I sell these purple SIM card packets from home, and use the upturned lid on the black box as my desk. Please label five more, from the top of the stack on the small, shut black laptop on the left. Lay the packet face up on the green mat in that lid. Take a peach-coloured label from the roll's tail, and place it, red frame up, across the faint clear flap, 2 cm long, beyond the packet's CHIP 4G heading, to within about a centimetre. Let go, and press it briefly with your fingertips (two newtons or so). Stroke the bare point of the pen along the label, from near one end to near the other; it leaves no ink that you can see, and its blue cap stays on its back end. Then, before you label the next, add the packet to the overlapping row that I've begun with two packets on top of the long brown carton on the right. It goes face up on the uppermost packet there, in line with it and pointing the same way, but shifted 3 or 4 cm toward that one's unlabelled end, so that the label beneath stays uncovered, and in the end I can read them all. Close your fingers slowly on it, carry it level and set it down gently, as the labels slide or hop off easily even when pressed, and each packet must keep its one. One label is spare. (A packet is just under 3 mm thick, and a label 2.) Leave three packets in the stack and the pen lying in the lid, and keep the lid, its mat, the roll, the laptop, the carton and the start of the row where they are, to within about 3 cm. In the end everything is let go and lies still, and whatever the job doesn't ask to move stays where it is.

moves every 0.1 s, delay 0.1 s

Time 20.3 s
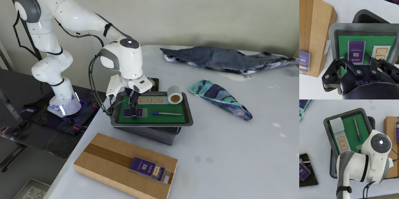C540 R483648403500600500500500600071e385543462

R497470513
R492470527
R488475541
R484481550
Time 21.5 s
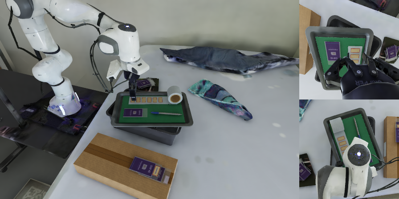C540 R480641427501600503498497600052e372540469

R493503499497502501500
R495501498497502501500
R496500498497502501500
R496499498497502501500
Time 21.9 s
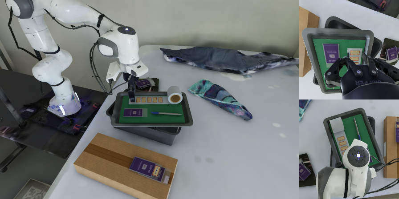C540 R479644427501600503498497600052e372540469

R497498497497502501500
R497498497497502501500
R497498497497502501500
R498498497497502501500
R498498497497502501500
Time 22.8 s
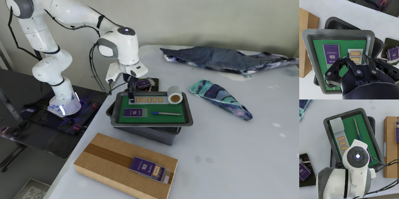C540 R478644427500600502499498600052e372540469

R498502500
R499503500
R499504500
R499504500
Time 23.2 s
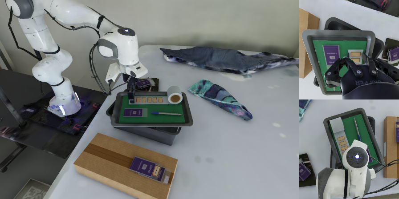C540 R478645427500600501499499600052e372540469

R500504499
R500503499
hold
hold
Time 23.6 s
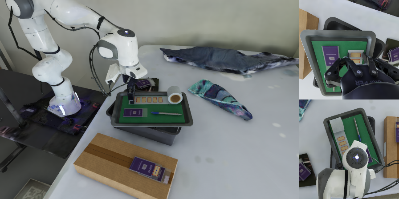C540 R478646427500600501499499600052e372540469

hold
hold
hold
hold
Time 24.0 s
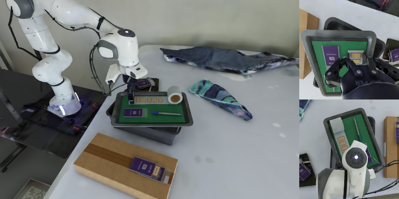C540 R478647427500600500499500600052e372540469

hold
hold
hold
hold
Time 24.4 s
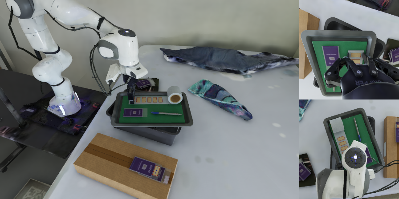C540 R478647427500600500500500600052e372540469

hold
hold
R501499500500500500468
R501499500500500500468
R501499500500500500470
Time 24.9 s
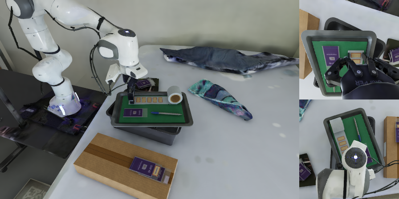C540 R478646427500600500500500600045e372540469

R500500501500500500480
R500500501500500500482
R500500501500500500482
R500495501500500500482
R500491501
R500483501
R499475501
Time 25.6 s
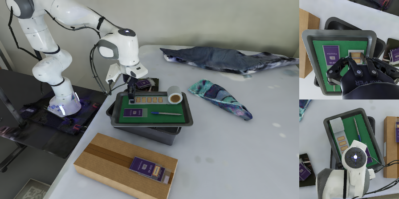C540 R478646427500600499499501600039e372540469

R503474493
R506475485
R512480474
R518486465
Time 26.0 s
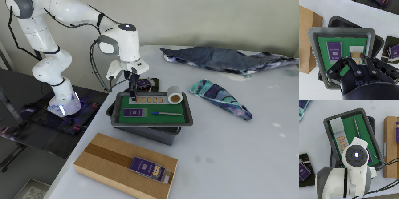C540 R481640425502600499500501600039e372540469

R518492465501499503490
R521496462501498503490
R524498461501498503490
R522498466502498503490
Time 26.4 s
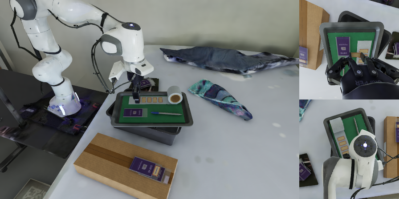C540 R486638415502600497502503600039e379541466

R521498467502498503490
R520498471503498502490
R516497479504498502490
R510502488504498501490
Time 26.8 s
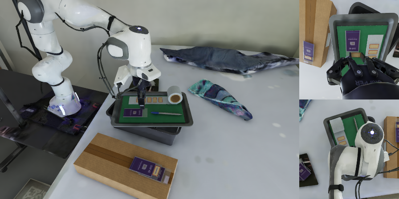C540 R492638405500600495502505600039e387543463

R505506495505498501490
R502508500505498500490
R501507501505498500490
R501505501504498499490
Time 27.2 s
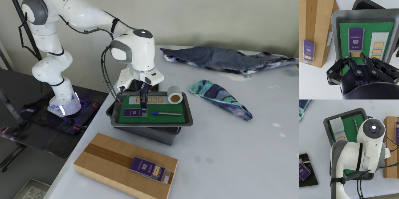C540 R494641403499600496502504600039e391545462

R501503500504498499490
R501502500504498498490
R502501500504498498490
R502501500504498498490
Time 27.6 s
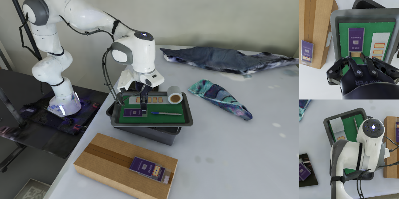C540 R494642403498600496502504600039e392545461

R502501500503498498490
R502500500503498498490
R502500500503498498490
R502500500503498498490
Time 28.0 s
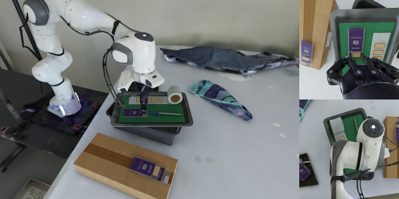C540 R494643403497600496502504600039e392546461

R502500500503498498490
R502500499503499498490
R501501499
R501503500
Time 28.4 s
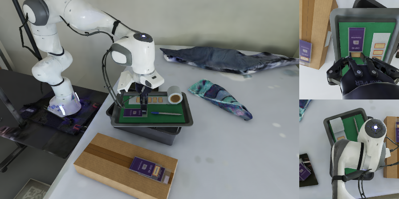C540 R494643403499600498501502600039e392546461

R502505501
R502507502
R501508502
R501508503
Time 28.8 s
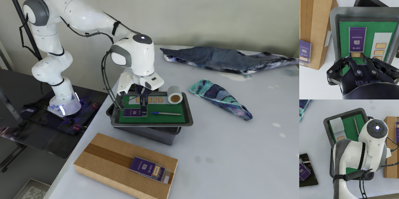C540 R494644402499600499500501600039e393546460

R500507503
R499505503
R499503503
R499502504
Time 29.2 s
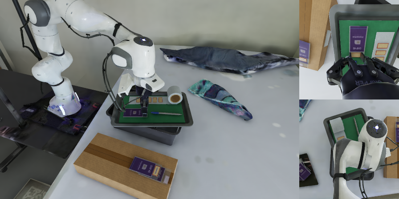C540 R494646402499600499500501600039e394546460

R499501504
R498501503
R498501503
R498500502
R498500502
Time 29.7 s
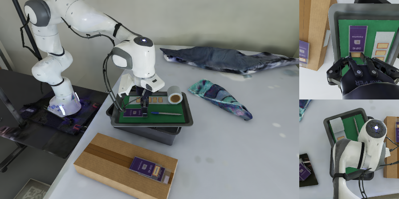C540 R495646402499600499500501600039e394546460

R498500502
R498500502
R498500502
R498500502
R498500501
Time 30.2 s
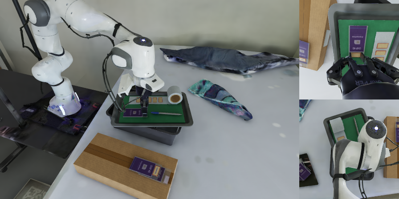C540 R495646403500600499500501600039e393546460

hold
hold
hold
hold
R500499500500500500514
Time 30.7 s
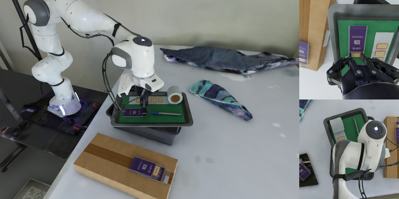C540 R494646403500600499500501600039e393546460

R500499500500500500514
R501494500500500500514
R501489499500500500506
R502486499
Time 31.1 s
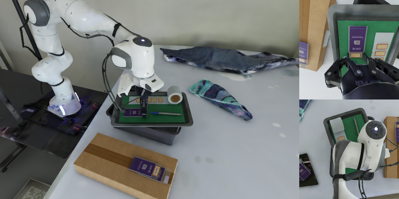C540 R494646403499600499500501600053e393546460

R501484499
R501487499
R501489499
R501492499500500501464
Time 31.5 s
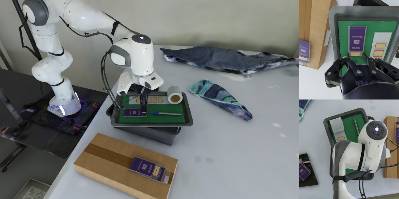C540 R494644403501600499500501600052e392545461

R501494499500500501464
R501495499500500502467
R501496499500500502477
R501496499500500501486
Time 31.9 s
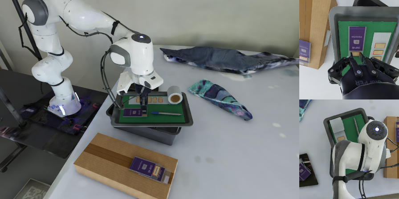C540 R494643403501600499500501600030e392545461

R502497498
R502501498
R502503498
R502506498
R502508498
R502509498
R502510498
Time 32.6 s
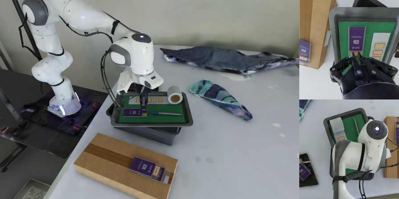C540 R494643403500600499500501600016e392545461

R502509498
R502508498
R502507498
R502506498
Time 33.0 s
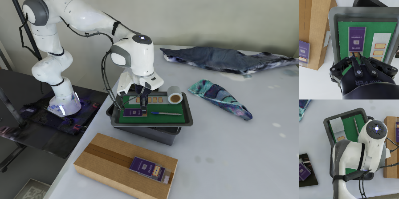C540 R494644403500600500500500600016e392546461

R502506498
R502506498
R502505498
R503504498
R503502498
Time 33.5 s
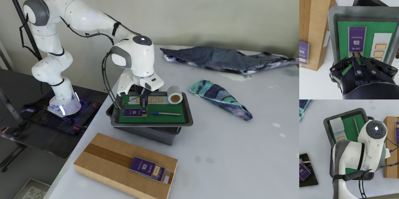C540 R494645403499600500500500600016e393546461

R502502498
R501502499
hold
hold
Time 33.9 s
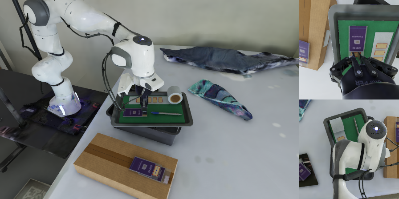C540 R494645403500600499500501600016e393546460

hold
R500496500
R500490500
R500482500
R500474500
R513472499
R524472499500502501500
R535477499501503502500
R545483499501504503500
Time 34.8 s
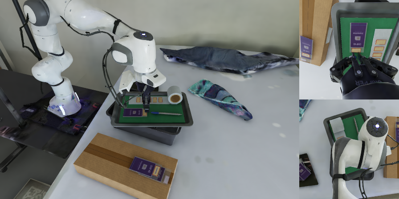C540 R498640402502600498500502600016e394546460

R551489499502505503500
R554493498502505503518
R555495498502505503518
R555495497502505503515
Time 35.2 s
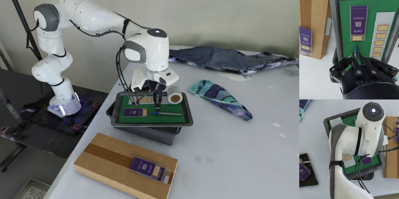C540 R511638401503600498504502600023e404552458

R553494498501504503506
R549494498501503503500
R539493499501503503500
R526497501501502503500
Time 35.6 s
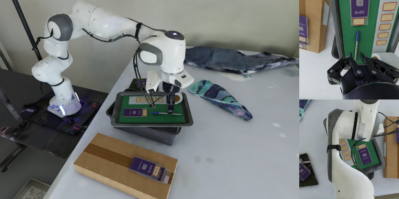C540 R525640399502600498507502600034e415561454

R515500502501502503500
R507501503501502502500
R503499504502502502500
R501496505
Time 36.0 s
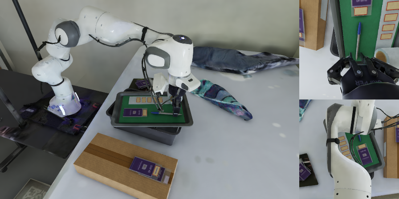C540 R530643399501600498507502600034e420566453

R502494504
R501493504
R501493503
R501493503
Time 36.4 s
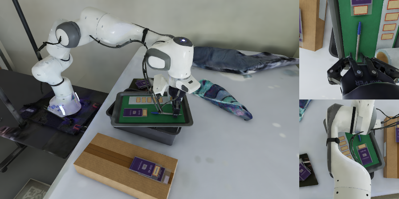C540 R530645399500600499508501600034e421567452

R502492503
R502492503
R502492503
R502492503
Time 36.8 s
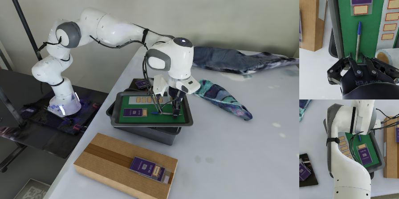C540 R530645399500600499508501600034e421567452

R502492503
R501493503
R501494503
R500496502
R500499502
R499502502
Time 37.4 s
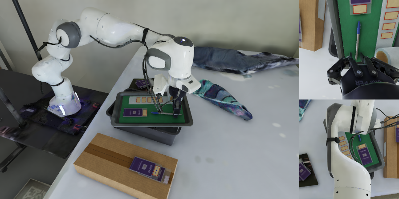C540 R530644399501600499509501600034e421567452

R499504502
R499505502
R499504502
R499504501
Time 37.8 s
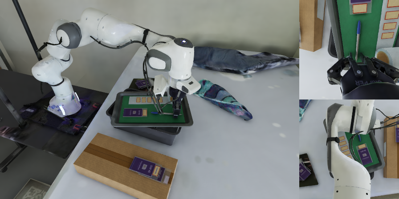C540 R530646399500600499509501600034e422568452

R500503501
hold
hold
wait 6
R500501501499500500466
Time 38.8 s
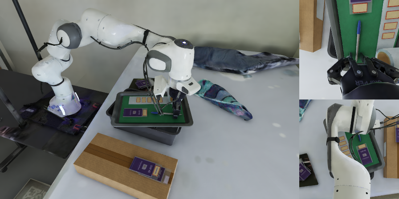C540 R530646399500600500509500600034e422568452

R500501501499500500466
R500501501500500500469
R499501502500499500479
R499501501500499500488
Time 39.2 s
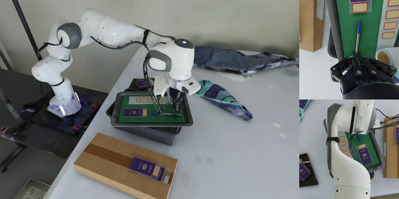C540 R531646399500600499509501600010e422568452

R499501501500499500493
R499496501500499500493
R499492501500499500493
R499484501
R498476501
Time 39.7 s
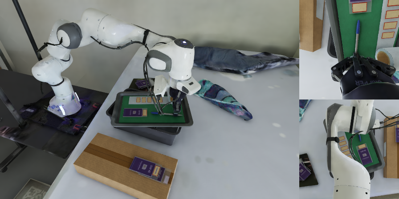C540 R531646400500600500509500600007e422568452

R488471500500500505493
R476468499501500510493
R463467498501500516493
R456468495500500520493
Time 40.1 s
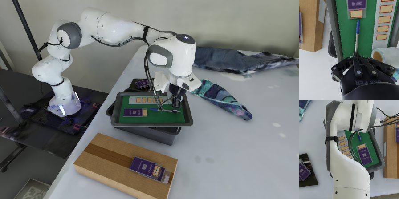C540 R529642401497600501509499600007e422568452

R463474492498500517493
R464480490498499519493
R461485489498499522493
R457489488498499525493
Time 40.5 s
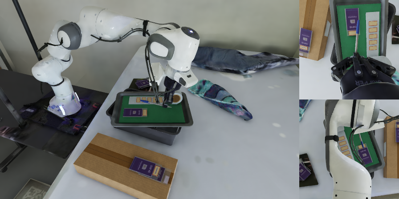C540 R516635403478597505509497600007e423570451

R456491486498499526493
R454493486498498525493
R453493485498498524493
R461492486498498519493e511522493
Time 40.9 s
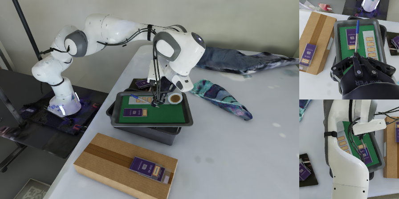C540 R502634403454588507510498599007e428578449

R461490487499498516493
R462488488499498514493
R465487489499499512493
R473493490499499508493
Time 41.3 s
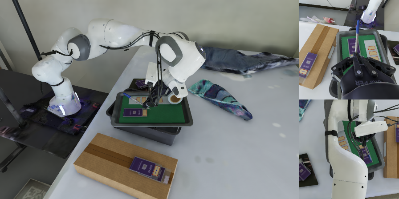C540 R493635402440580507510499600007e430582449

R481499491499499505493
R485500493499498504493
R488499492498498503493
R490497492498498501493
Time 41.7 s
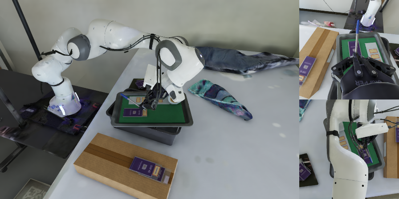C540 R489637402436577508511498599007e430582448

R492496491498498501493
R492494491497498500493
R492493491497498500493
R492492492497498500493
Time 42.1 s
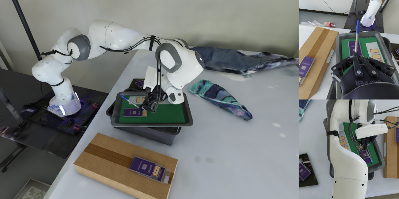C540 R489639401436576508511498599007e430581449

R492491492497498500493
R492491492497498500493
R492491492497498501493
R492491492497498501493
